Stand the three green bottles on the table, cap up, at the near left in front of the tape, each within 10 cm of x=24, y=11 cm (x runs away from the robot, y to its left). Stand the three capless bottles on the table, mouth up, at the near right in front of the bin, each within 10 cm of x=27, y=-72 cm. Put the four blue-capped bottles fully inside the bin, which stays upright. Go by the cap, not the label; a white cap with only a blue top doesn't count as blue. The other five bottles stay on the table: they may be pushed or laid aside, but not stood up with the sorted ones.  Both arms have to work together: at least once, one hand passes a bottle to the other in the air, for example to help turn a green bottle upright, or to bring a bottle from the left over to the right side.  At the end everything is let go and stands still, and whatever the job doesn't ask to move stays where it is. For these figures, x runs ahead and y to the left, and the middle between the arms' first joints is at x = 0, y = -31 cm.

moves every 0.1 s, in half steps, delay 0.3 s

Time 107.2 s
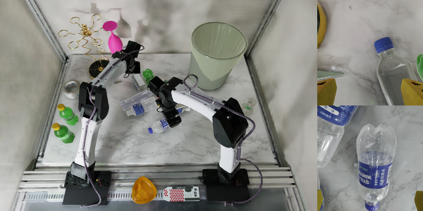C560 R510712356499600507547506412090 L458714429487584552599509511060

R501516492488506497500 L528504542515500483500
R503516490488504497500 L526506540513500485500
R504516492488504497500 L524506537513500485500
R505514491488504497500 L522504534512500486500
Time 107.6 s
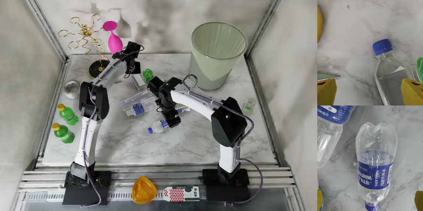C560 R509713356499600505546505412090 L459715430488584552599507512060

R507510489490504497500 L517498528510500490500
R507504489492502496500 L512494521508500494500
R507500489495500497500 L507492515508500497500
R507500492 L502494506
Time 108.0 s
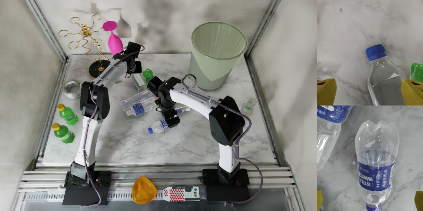C560 R509715356498600503545503411090 L461717433492584554599502512060

R505502493
R503502498 L499500496
R502502499 L498502494
L497502492
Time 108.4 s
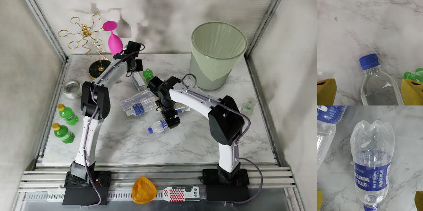C560 R509715355499600500544501410090 L462716436494581558599499512060

L497502492
L497504492
L498502494
L499498496
L499492498
L499494498
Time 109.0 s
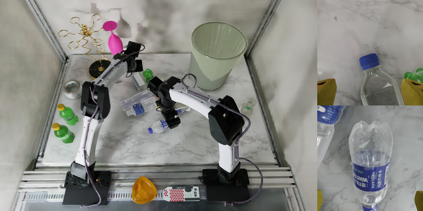C560 R510715355499600500544500410090 L462717435494582557599499512060

L499494498
L499494498
L499494498
L499494498
L499494498
R502520499500500500496 L499510508501502502493
R502540499 L498526517501504502493
R502560496500502500500 L497544525
R497566502 L496560531501506502500
R491552507505504503500 L498566530498506501500
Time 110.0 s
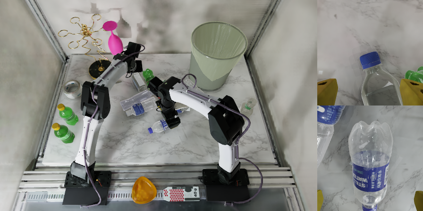C560 R510715354500600499544499410088 L462718435494582557599499512056

R487542513507504505500 L500574526497506502500
R485536514508504507500 L503568523
R489536511507502505500 L507556525
R491532507505502503500 L508546527
